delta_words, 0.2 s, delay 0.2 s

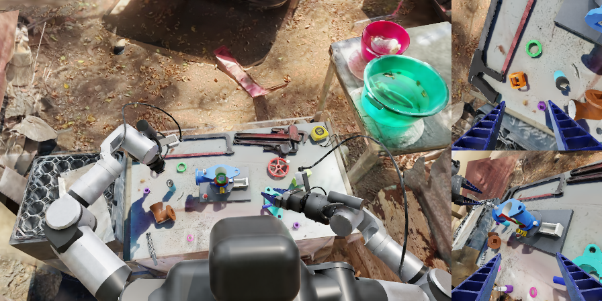R 142 1013 333, -74 45 51, 66 63 41, 76. L -273 1020 459, 6 97 25, 49 19 -85, 60. Camera 1204, -1 90 44, 100 2 0

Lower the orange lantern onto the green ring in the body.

R right 0 open 1 L left 36 down 57 away 7 tipaway 3 ccw 7 tipright 1 open 1
